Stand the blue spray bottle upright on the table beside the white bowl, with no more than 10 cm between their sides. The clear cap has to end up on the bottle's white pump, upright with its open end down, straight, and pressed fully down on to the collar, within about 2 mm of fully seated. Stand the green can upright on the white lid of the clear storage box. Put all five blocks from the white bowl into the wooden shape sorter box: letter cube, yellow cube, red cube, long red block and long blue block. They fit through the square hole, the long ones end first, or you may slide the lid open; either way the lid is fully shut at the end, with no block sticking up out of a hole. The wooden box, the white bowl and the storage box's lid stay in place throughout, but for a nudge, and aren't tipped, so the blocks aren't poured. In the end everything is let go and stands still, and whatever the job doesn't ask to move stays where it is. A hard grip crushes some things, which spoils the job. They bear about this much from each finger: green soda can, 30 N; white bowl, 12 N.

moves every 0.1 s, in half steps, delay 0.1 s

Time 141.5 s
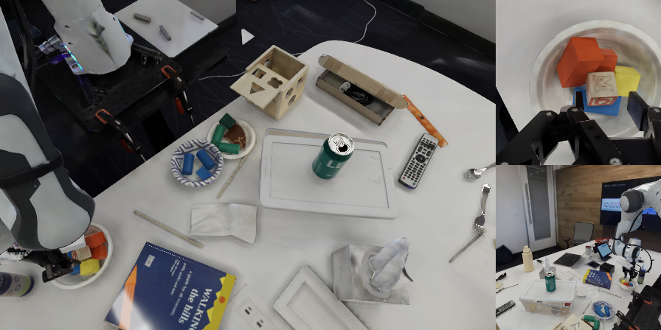C563 R402665275501600500543500410049e431508336

R494534498
R494526504
R494518504
R494512502
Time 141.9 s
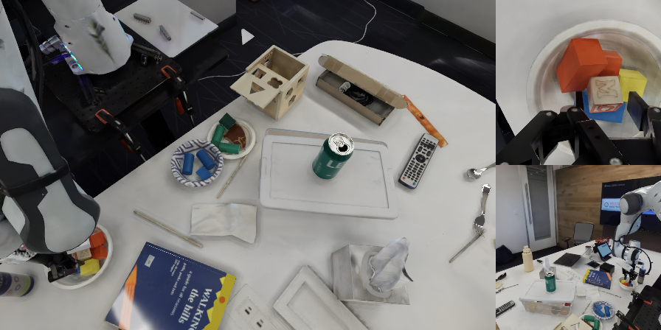C563 R402668275501600500543500410049e431510334

R494510500498496502460
R494510500498496502460
R494510500500496502460
R496508500500498500463
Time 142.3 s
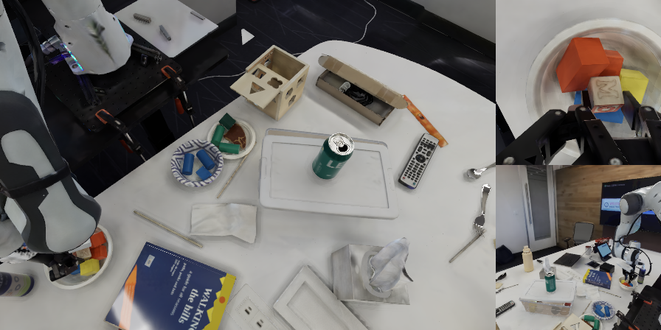C563 R402669275500600499544499410034e431511334

R498490504500498500469
R500472510500500500469
R499454512500500500469
R499436512
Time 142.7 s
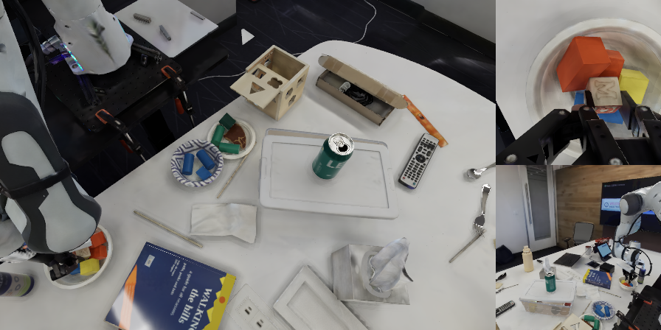C563 R401669275500600499545499411031e431511334

R500422508
R504416504
R508432510
R511452519506502498490
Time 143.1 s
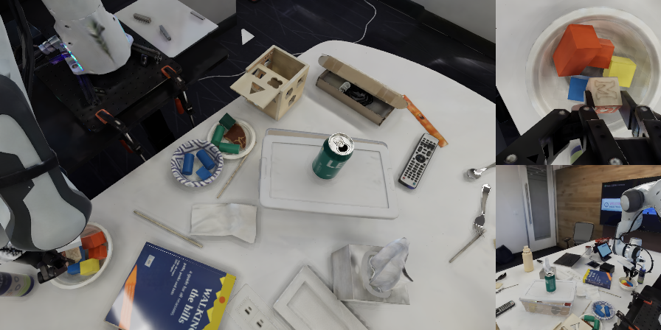C563 R400662272499600496546497411031e431507337

R511470527508502498490
R509480528508504498490
R509482526508504498490
R509480522508504498490
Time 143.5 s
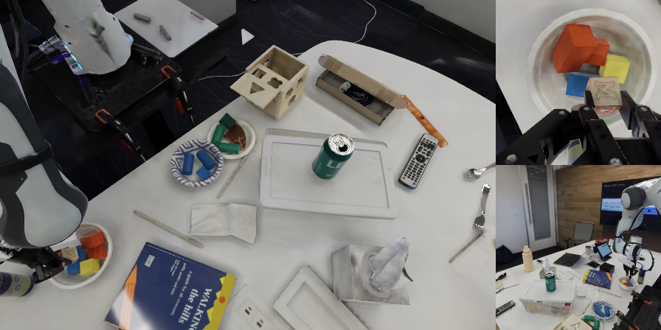C563 R400659273499600496546497411031e431504338

R509480516506504498490
R508484510
R504490506
R500498504
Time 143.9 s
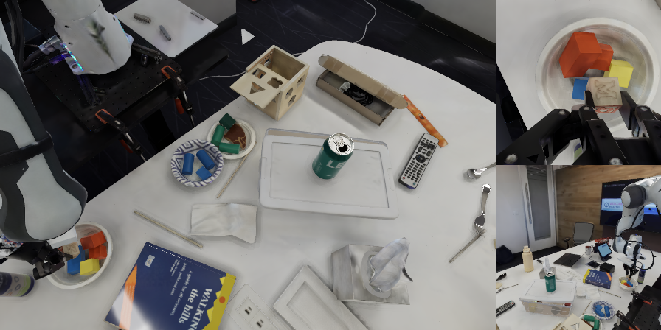C563 R402657275500600499545499411031e432502340

hold
R498504498
R498504496
R498504496
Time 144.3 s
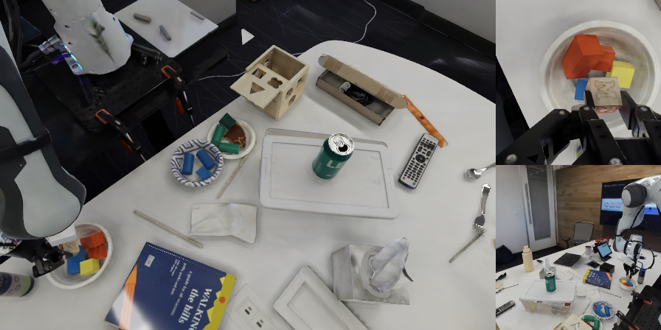C563 R402656276500600500544500410031e432501341

R498504496
R498504496
R498504496
R498504496
R498504496
R523498515500496500490
R548494532
R591486563500490500490
R626478588500488500490
R647466605496488502490
R655460612494488502490
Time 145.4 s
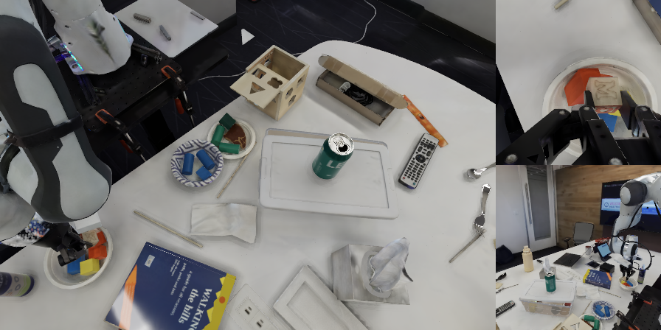C563 R414656283501600502549501413031e437499345

R652456618494488502490
R646454617494490500490
R638454619494490500490
R634454621494488500490
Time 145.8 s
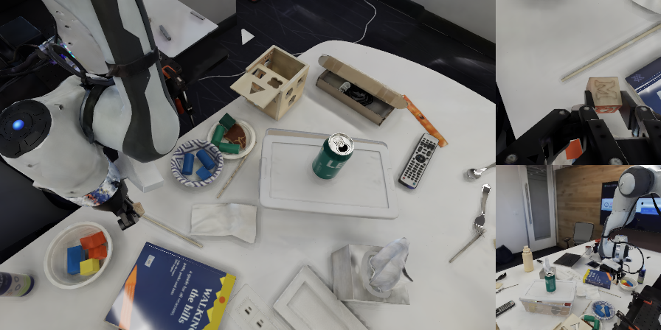C563 R438653299500600502555502417031e445492359

R630454623494488500490
R626456626494488500490
R622456628494488500490
R618456630494488500490
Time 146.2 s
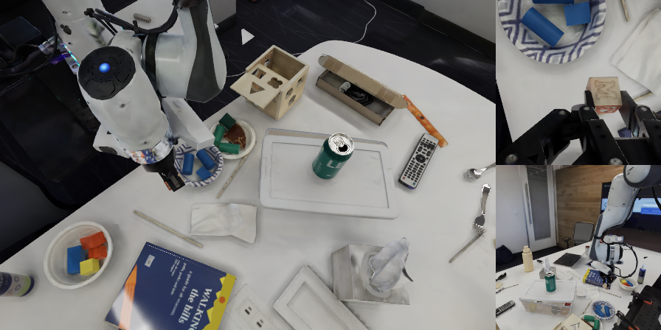C563 R460648317500600502561502420031e449487374

R612456630494488500490
R608456629494488500490
R604458633494488498490
R603458637496488498490
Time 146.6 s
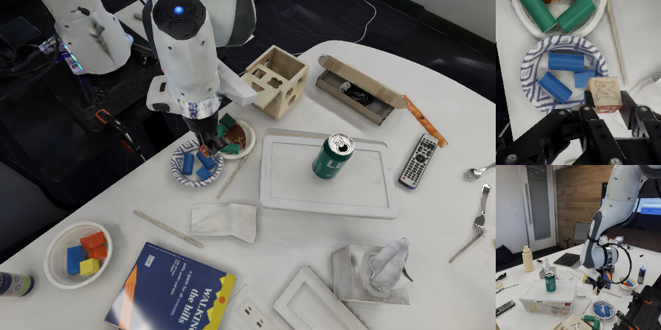C563 R480644337499600501566501425031e450483389

R599460641498488498490
R597460643498488498490
R593462649500488498490
R593462651502488498490
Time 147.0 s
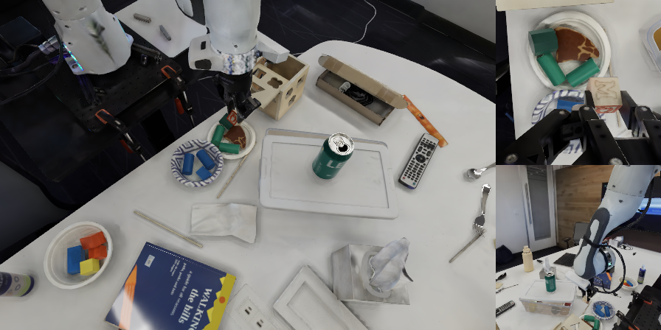C563 R494640356500600499571499430031e448481400

R591462651502490498490
R591462651502492500490
R591464653
R591466653e490504548
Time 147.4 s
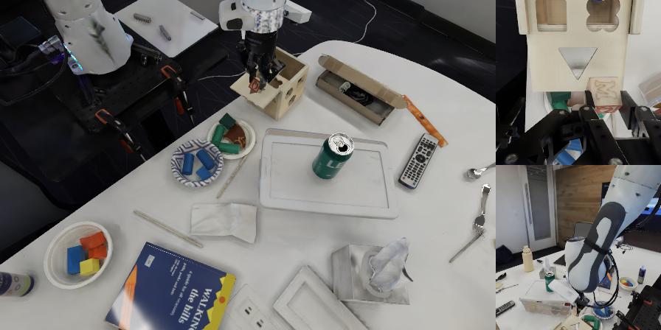C563 R510635382500600499576499435031e445479411

R585476638e502510544
R582486622
R567502595
R558514577
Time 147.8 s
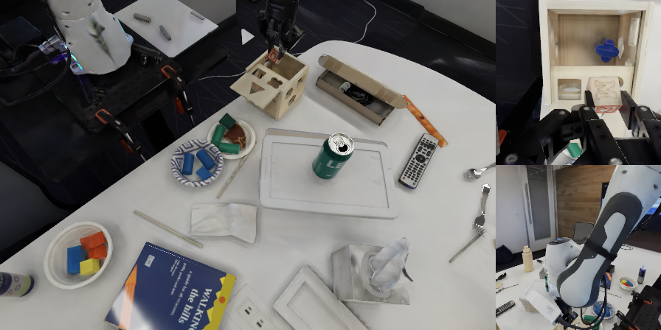C563 R522630403501600500577499436031e444480418

R545534554
R538548542
R527554527
R519556519
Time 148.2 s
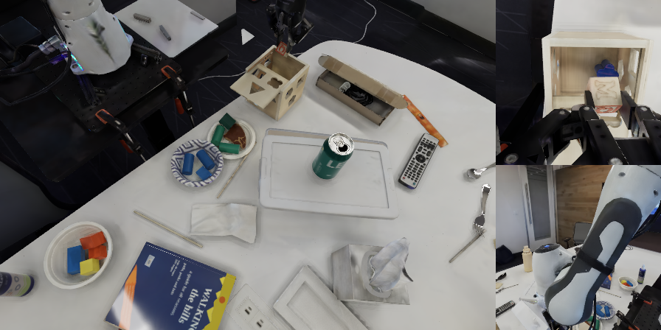C563 R527633411500600499577499436031e448484422

R517554513
R518550509
R518548507
R518548507502498494490
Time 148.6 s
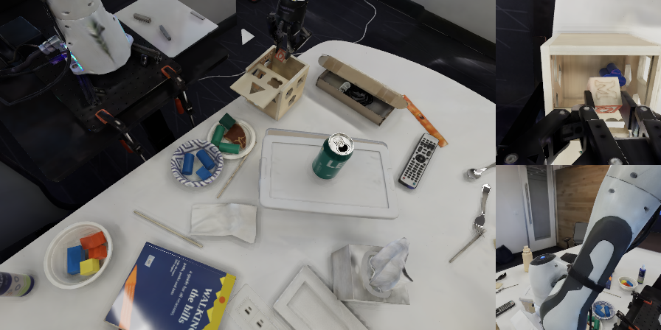C563 R527640412497600498576501435031e452488425

R518548507502498494490
R518548507504496494490
R520552509504496494490
R520554507504498494490
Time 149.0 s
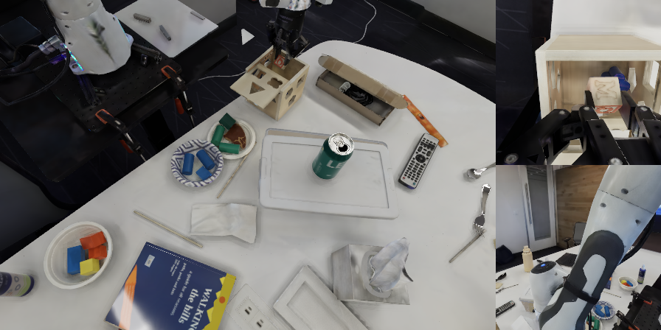C563 R527646412497600498576501435031e456492426

R520558509502498494490
R520562509502498494490
R519564511502498494490
R522566509502498494490
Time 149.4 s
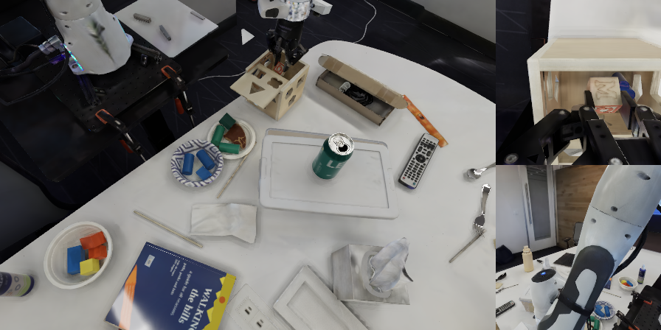C563 R528653412497600498576501435031e460497426

R514550507502496494490
R508534504502496494490
R508518506502498494514
R510508506504498492508
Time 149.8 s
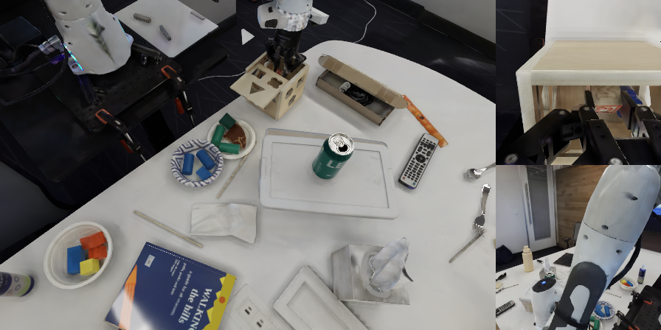C563 R528659412497600498576501435031e464501427

R512504509504498492508
R510504506504498494500
R502480504502498494500
R496454504502498494500
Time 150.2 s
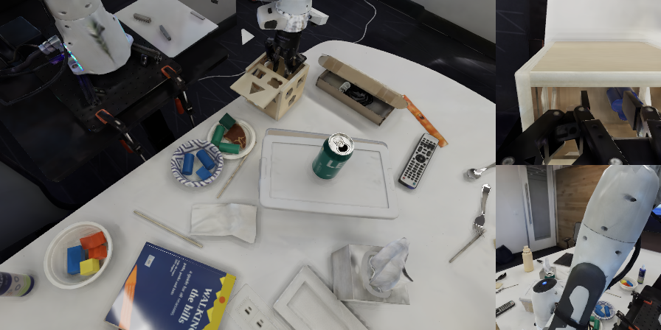C563 R528660413498600498576500435039e464501427

R492428504
R486406499
R474396491
R461394486
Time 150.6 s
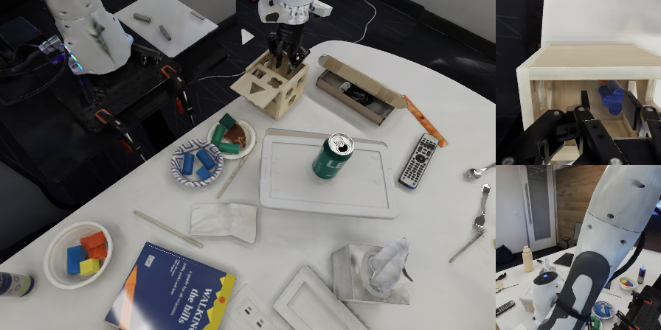C563 R530652412501600498576498435039e460497426

R455408480
R455422476
R463448486
R468468494
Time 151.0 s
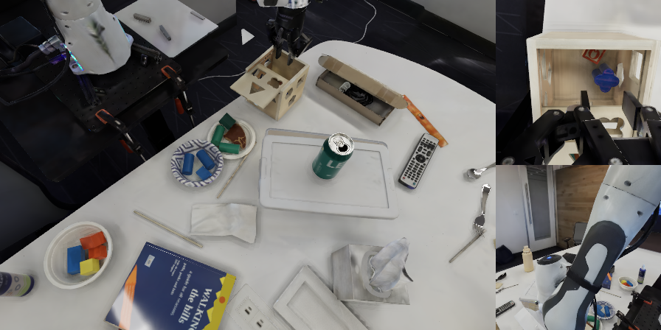C563 R528641409502600499577497436039e453489424

R474482505
R478490507
R482492507
R484490505
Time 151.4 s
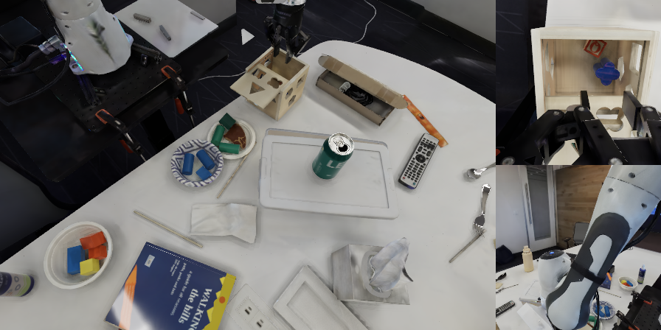C563 R526639407502600499577498436039e451486422

R488490505
R492492504
R494494502
hold
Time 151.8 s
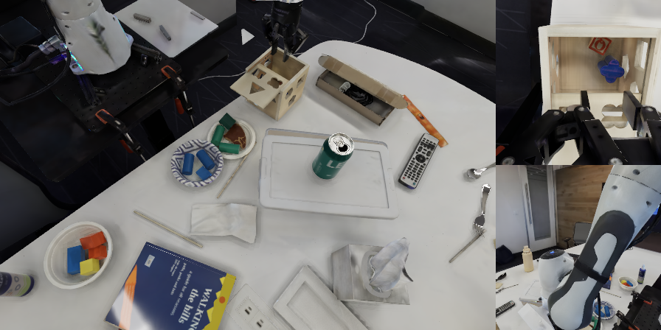C563 R524638408500600499577499436039e450485422

hold
hold
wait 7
R528502491510500492500
R553502483519500485500
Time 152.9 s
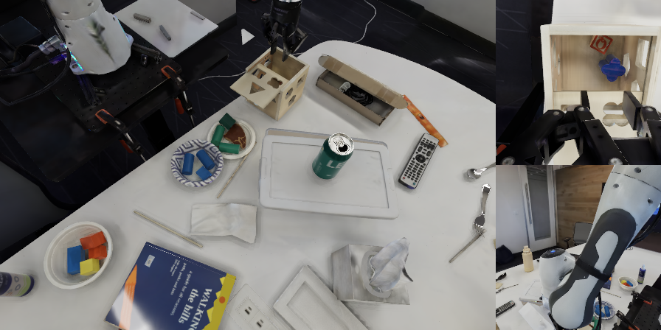C563 R524637408500600499576499435039e450485421

R579502474529500475500
R596500463534500470500
R604502459534500466500
R606504459534500466500
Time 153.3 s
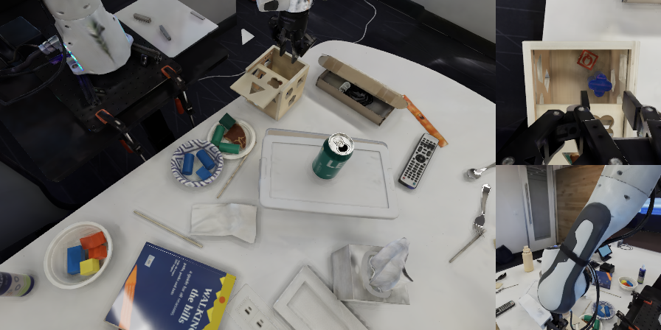C563 R531637406507599511576502435039e452485415

R606510461532498466500
R606514463532500466500
R606520469534500466500
R605522473536500468500
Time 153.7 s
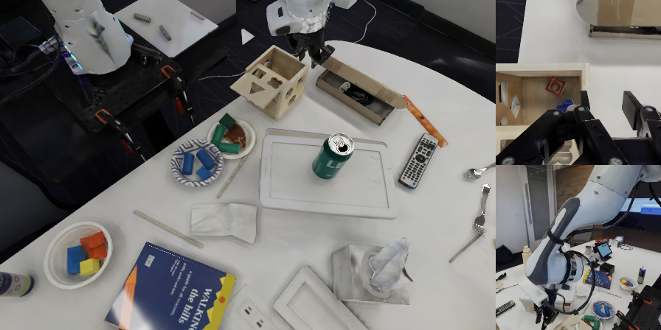C563 R546635399525592529575500434039e458488401

R605528477536500468500
R605532479536500468500
R599542485536500466500
R593550491536502466500
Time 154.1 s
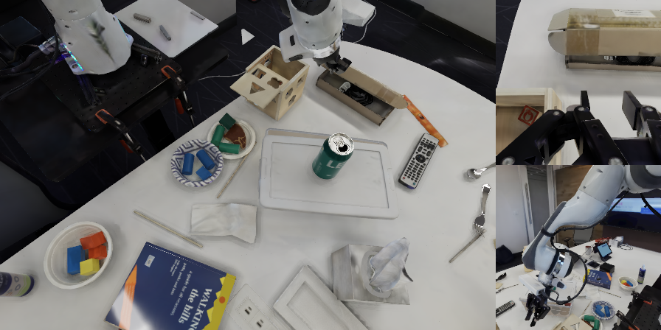C563 R557635396536583543576501435039e463494392

R586564496534502468500
R582576502534504470500
R574584510529504471500
R565590513529504471500
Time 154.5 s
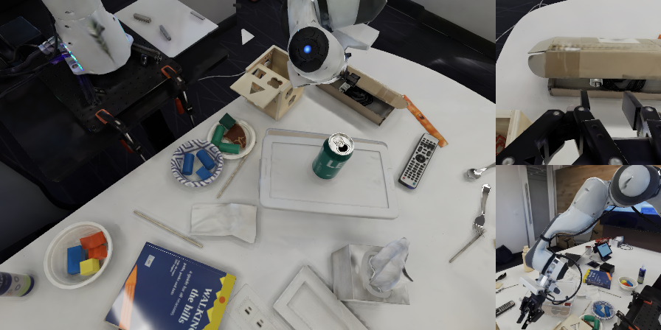C563 R568642396547567558577502436039e470506382

R553588515521504479500e539614448
R547584514513506485500
R539570512506506490500
R533556512504508492500
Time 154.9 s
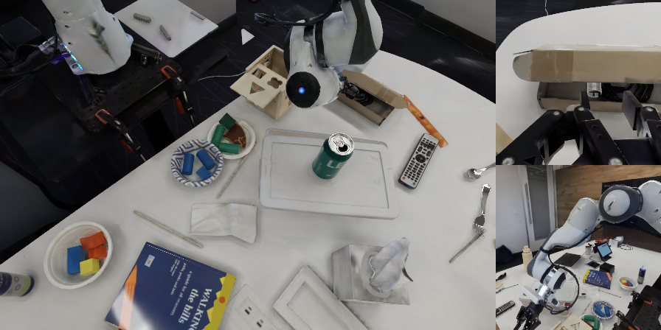C563 R573652399551557564577502437039e475519377

R523548511502508494500
R514546509500508494500
R510540502500506496500
R508532498498506498500
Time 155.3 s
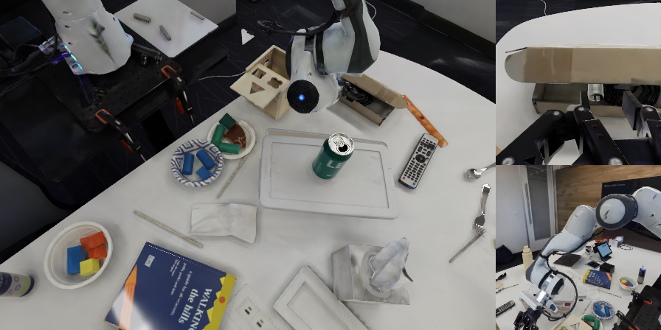C563 R575657402552555565577502437039e477524376

R508526494498508498500
R508522494498508498500
R506522494498508498500
R506522494498506498500
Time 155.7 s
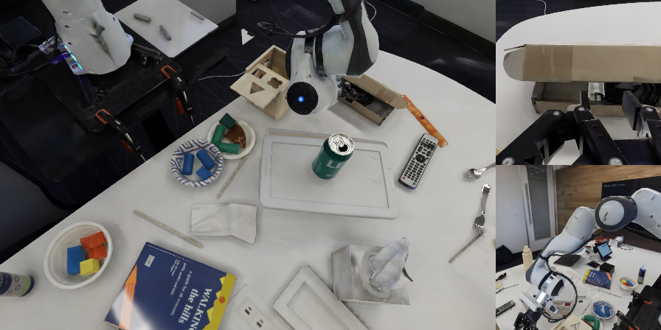C563 R576658402553555565577502436039e477525376

R504522494498506498500
R504516494
R504508494
R502500496
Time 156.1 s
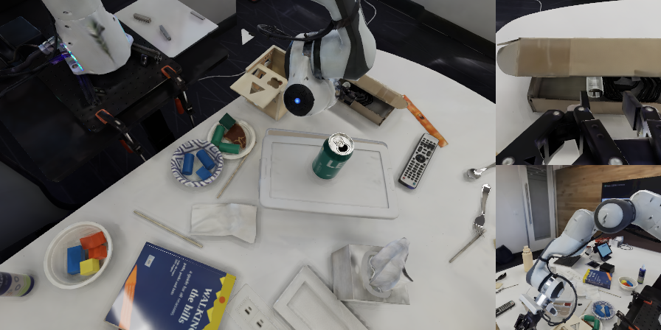C563 R576661402554555564576501435039e477527376

R502496496
R500496498
hold
hold
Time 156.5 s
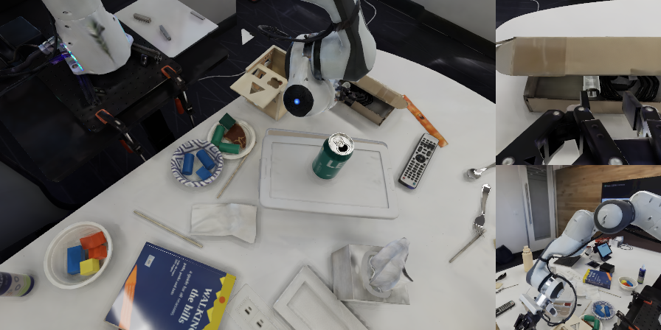C563 R577661402555554563575500434039e477528375

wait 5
R502504508
R505508514
R509514520498498502500
R513518525
R517522527
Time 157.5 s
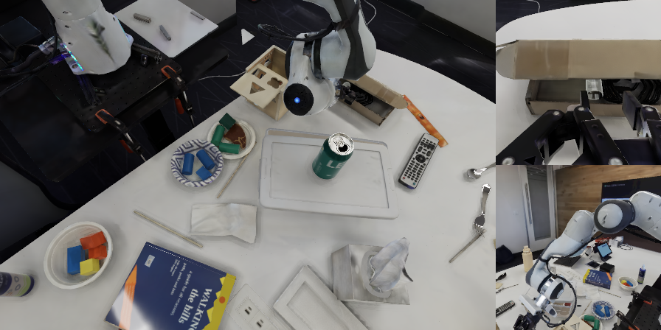C563 R577661403555554564575500434039e478528376

R519524527
R521524525
R521524521498500502500
R519520515
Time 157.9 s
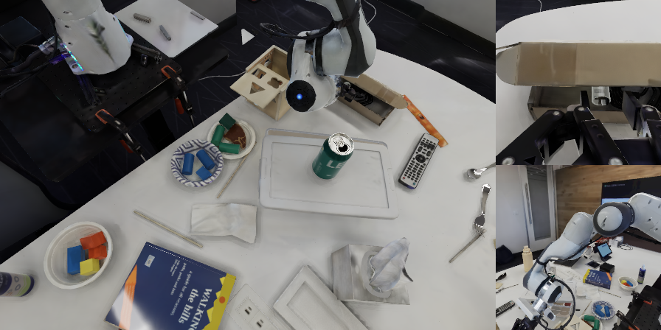C563 R578663407554555564576500435039e479530377

R519518511
R519518511
R518516509
R517516511
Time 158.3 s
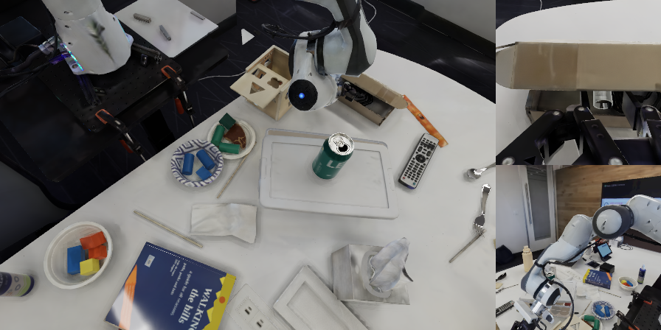C563 R579665409554555564577499436039e479532379

R517518511
R516516509
R514512507
R512510505
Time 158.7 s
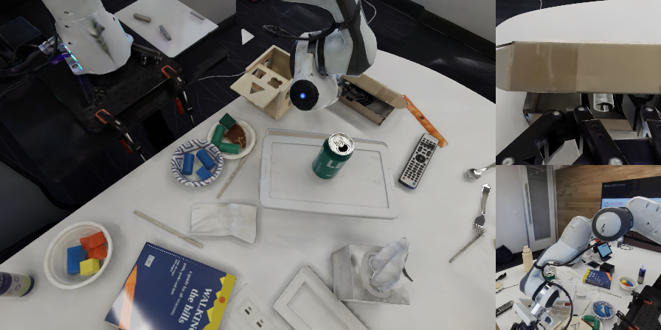C563 R580666410554555564577499436039e480534379

R512508503
R510506502
R510506502
R508506504
